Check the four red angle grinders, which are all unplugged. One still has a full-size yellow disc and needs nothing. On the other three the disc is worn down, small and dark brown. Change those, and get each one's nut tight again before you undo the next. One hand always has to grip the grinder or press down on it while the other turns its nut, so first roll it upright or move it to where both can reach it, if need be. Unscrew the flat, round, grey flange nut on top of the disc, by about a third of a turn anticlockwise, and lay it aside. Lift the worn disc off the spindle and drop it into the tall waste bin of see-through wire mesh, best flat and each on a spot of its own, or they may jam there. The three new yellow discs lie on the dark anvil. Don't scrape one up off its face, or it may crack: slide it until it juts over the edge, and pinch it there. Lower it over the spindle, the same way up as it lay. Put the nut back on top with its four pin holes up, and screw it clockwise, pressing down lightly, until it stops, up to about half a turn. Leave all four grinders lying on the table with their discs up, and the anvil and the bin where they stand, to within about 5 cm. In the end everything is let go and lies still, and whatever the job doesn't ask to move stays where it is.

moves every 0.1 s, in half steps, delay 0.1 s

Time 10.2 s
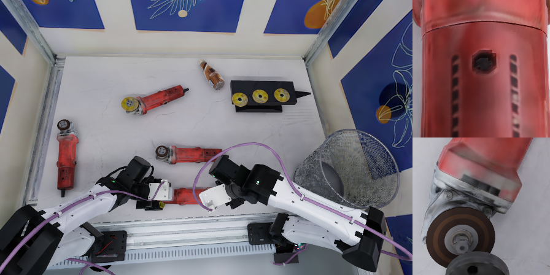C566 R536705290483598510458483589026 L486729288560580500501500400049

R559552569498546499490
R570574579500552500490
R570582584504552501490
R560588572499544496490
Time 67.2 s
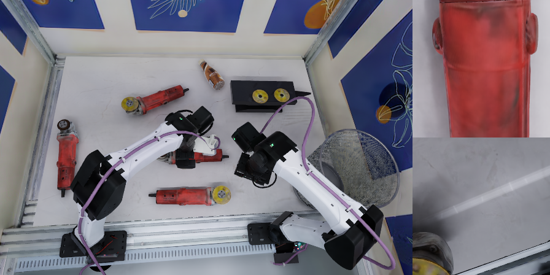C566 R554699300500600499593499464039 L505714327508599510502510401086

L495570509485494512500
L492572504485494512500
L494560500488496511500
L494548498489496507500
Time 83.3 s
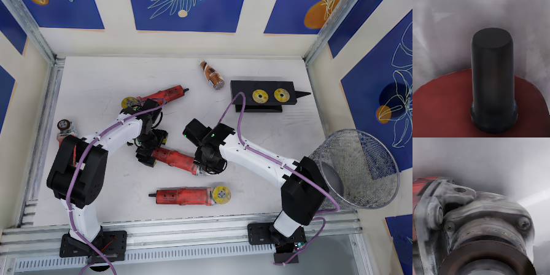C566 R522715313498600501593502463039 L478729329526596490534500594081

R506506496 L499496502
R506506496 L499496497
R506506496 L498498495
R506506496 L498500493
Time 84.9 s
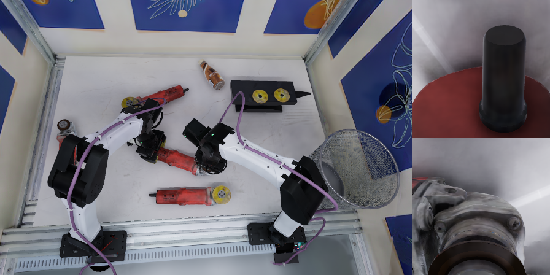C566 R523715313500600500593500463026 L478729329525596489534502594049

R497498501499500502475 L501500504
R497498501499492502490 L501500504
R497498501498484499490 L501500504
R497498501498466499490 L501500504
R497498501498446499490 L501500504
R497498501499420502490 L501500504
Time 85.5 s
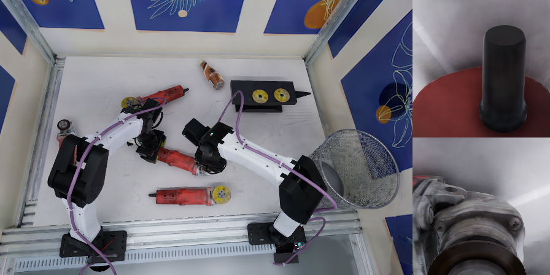C566 R523715313501600500596499471026 L478729329525596489534502594049

R497498501499400502490 L501500504
R497498501499378502490
R497498501499364502490
R497498501499348502490
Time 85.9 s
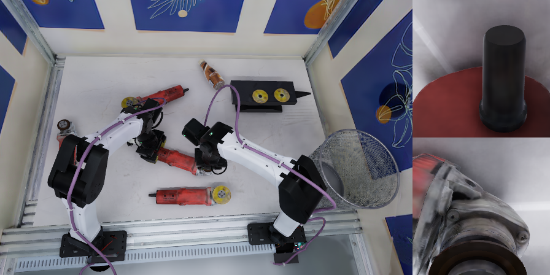C566 R523715313501600499599499511026 L478729329525596489534502594049

R496496501499338502490
R496494501499332502490
R496494501499328502490
R496494501499328502490
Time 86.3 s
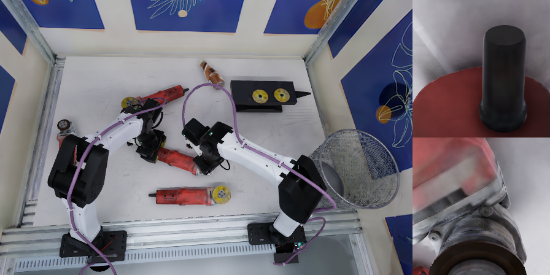C566 R524715313502600499560499580026 L478729329525596489534502594049

R496494501499330504490
R496496499499356504490
R496496499501380503490
R496494499501420503490
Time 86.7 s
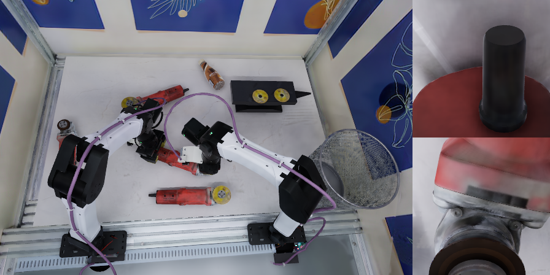C566 R524715313502600499494501600026 L478729329525596489534502594049

R497490501502450505490
R496478501506472508490
R496466501509482511490
R496448501515488518490
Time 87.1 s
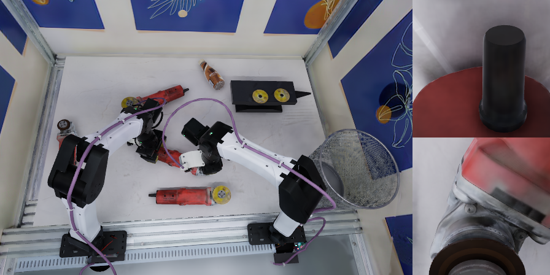C566 R524715313502600500476501597026 L478729329525596489534502594049

R496432501519490524490
R495426502521492526490
R492428504519492524490
R492446506514494520490
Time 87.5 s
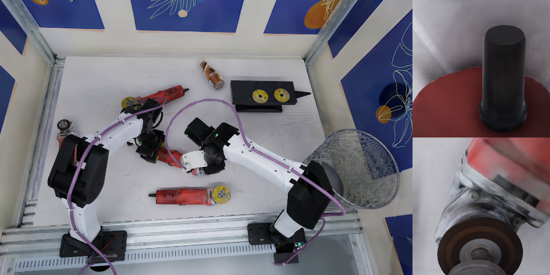C566 R524710313497600504475496597026 L478729329525596489534501594049

R492460504512494515490
R492464504510494514490
R492466504510494514490
R492464504510496514490
R492464504510496514490
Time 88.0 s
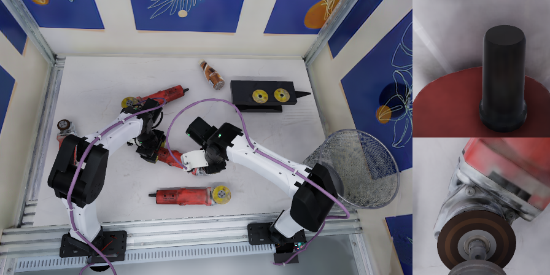C566 R524708313496600505474494596026 L478729329525596489534501594049

R492468504510496514490
R493476502507496511490
R495490502504498506490
R496500501
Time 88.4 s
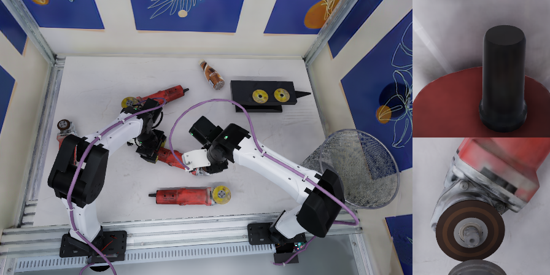C566 R524704313491599509473488595026 L478729329525596489534501594049

R496504499
hold
hold
hold
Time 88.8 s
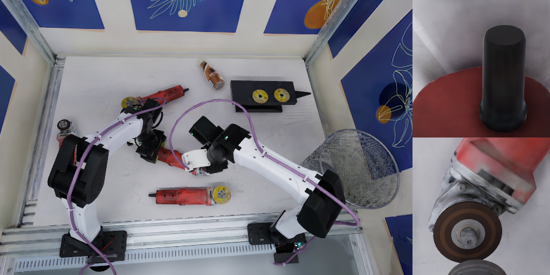C566 R523704314490599510473488595026 L478729329525596489534501594049

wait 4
R512506513498506499490
R523512525498512499490
R550532551497526497490
R572548574496538494490
R584574586494550494490
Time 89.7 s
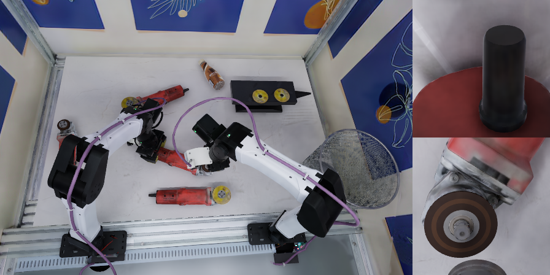C566 R529707318491599509481489598026 L478729329525596490534501594049

R584596586494556494490
R570612573492556493490
R557614562489552494490
R534596548491538495490
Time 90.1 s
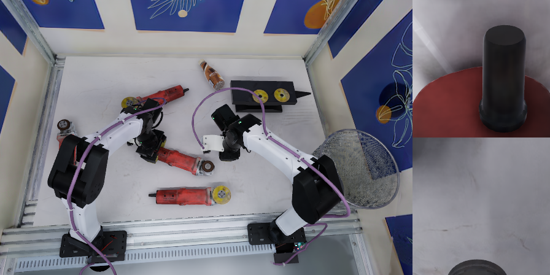C566 R541721329496600506508495600026 L478729329525596490534501594049

R520582533489528494490
R511562518491518495490
R509550510490512492490
R508534507493508495490
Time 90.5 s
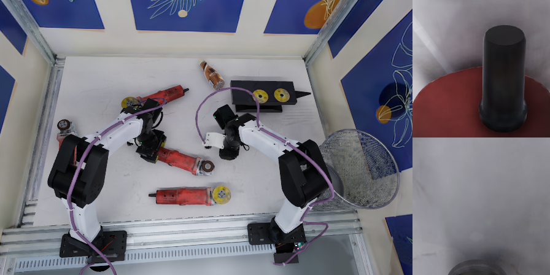C566 R543731332499600502517498599026 L478729329525596490534501594049

R508524507493508495490
R507516509495506496490
R508514507495506496490
R508512507497506497490
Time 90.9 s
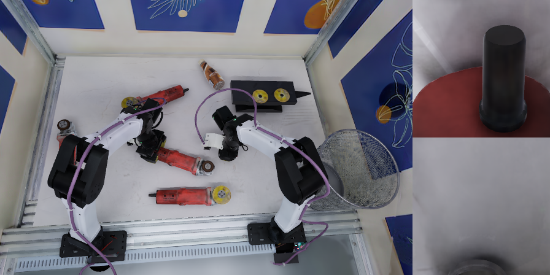C566 R543733332500600501517499599026 L478729329525596490534501594049

R507510509497506497490
R507510509497506497490
R507508509497506497490
R504504508
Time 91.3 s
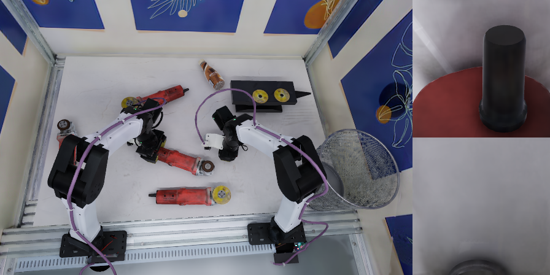C566 R543734332500600500518500598026 L478729329525596490534501594049

R503502503
R504502499
R505502498
R503502497
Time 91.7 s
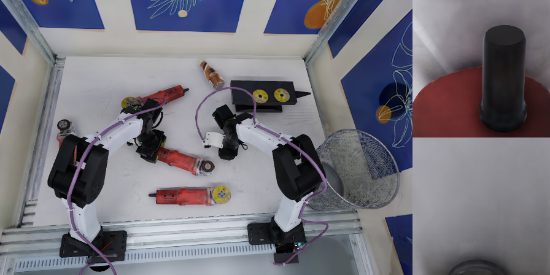C566 R543734333500600500520500598026 L478729329525596490534501594049

R503502497
R505502498
R503502499
R503502499
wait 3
R503502497500500500521
R503502497500502500521
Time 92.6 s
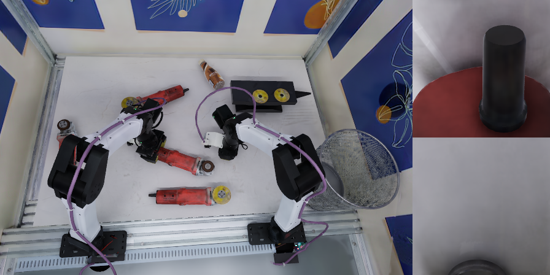C566 R543734333500600499520501598027 L478729329525596490534501594049

R503496499502502501519
R503490499
R501474496505500504500
R498458493508498507500
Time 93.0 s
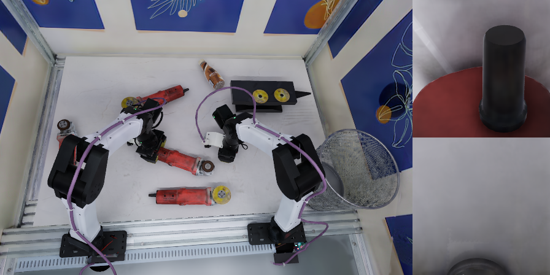C566 R543734333500600499520501598046 L478729329525596490534501594049

R491426476510492514500
R484392461512488519500
R468366434512480525522
R452360413511474529522
R425388398507470522512
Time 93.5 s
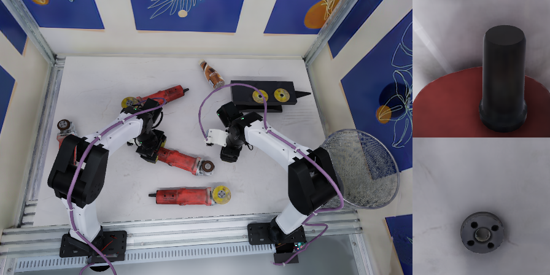C566 R541717329492599509517493598067 L478729329525596490534501594049

R410418393506472515500
R412468412499480502500
R418496438498490495500
R446512473499500491500
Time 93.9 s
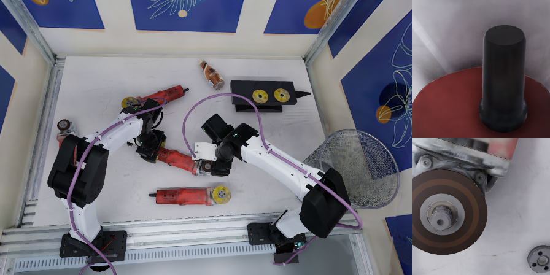C566 R527710314489599507501493600068 L478729329525596490534501594049

R468530493496504488500
R490528499495504490500
R493518502498502495500
R490502503
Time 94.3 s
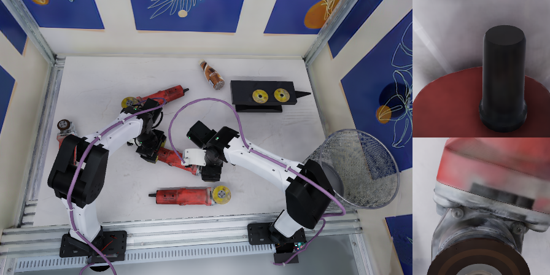C566 R525717313497600503503498600068 L478729329525596490534501594049

R489496502502500501500
R489492502
R486490504
R489488502
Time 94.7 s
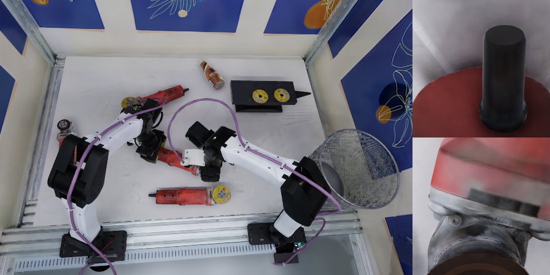C566 R525719313498600501504499600068 L478729329525596490534501594049

R487486502503498503500
R489488500503498503500
R489486500503498503500
R492488497
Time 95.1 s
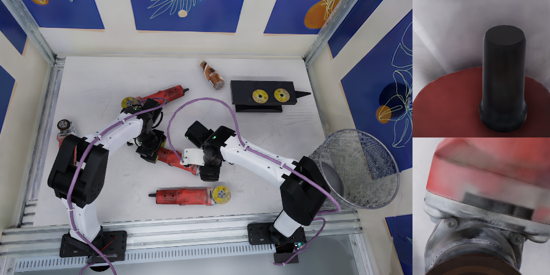C566 R524718314498600502504498600068 L478729329525596490534501594049

R492490497
R496492499
R498494499
R500494500
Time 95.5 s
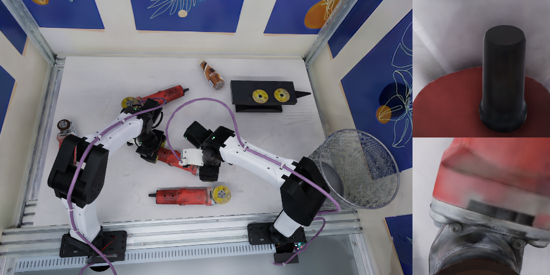C566 R523718313498600502503498600068 L478729329525596490534501594049

R500496500
R500496500
R500496500
R500496500
R500496500
R500496500
hold
R500496500
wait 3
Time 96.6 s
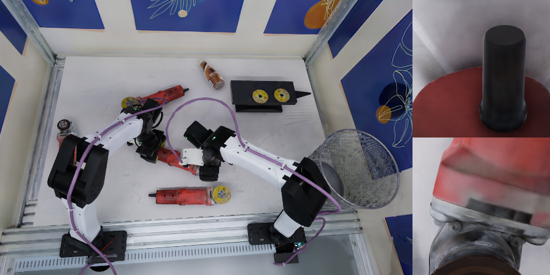C566 R523717313497600503503497600068 L478729329525596490534501594049

hold
hold
R503502499500498500488
R504502499500500500488
R504502499500500500474
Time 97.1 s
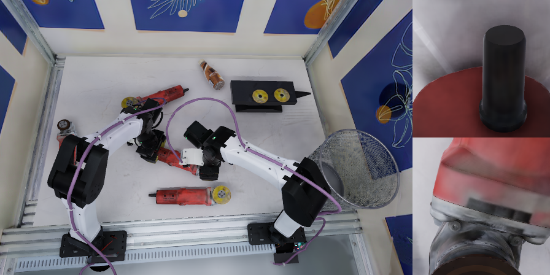C566 R523717313497600503503497600060 L478729329525596490534501594049

R504502499500498500480
R504504499500498500490
R505506498498500499495
R505506498498498499495
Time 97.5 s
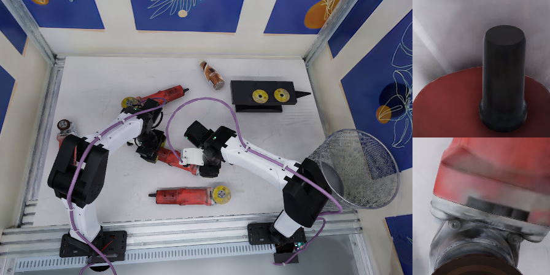C566 R523716313497600503503497600043 L478729329525596490534501594049

R505506498498498499495
R504500499500500500505
R502494501501500503500
R501480503504500506500
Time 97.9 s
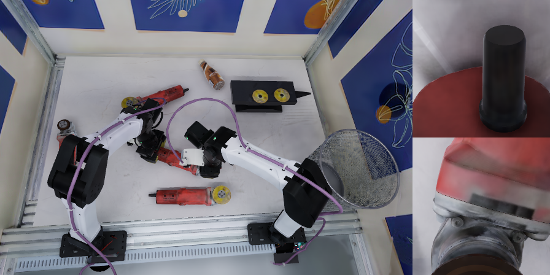C566 R524717313497600503503497600043 L478729329525596490534501594049

R499468502507500509500
R501446503512500515500
R505434504515500518500
R530418506512502519500
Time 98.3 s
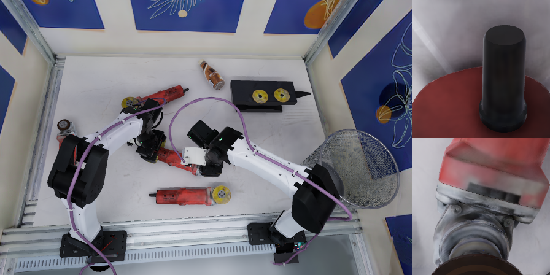C566 R523709313490599510503491600043 L478729329525596490534501594049

R554412508509506518500
R590410510502510513500
R611412505497510509500
R617412498499510510500
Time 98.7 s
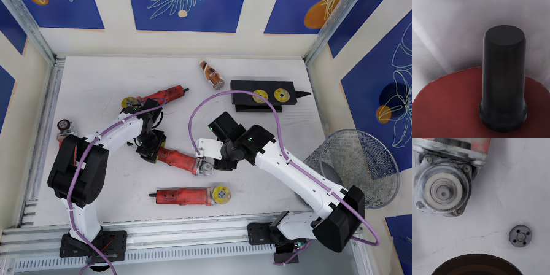C566 R536694317482597518512484598043 L478729329525596490534501594049

R615404498502510511500
R611398496511510512500
R611396496517510512500
R615404493523510508500
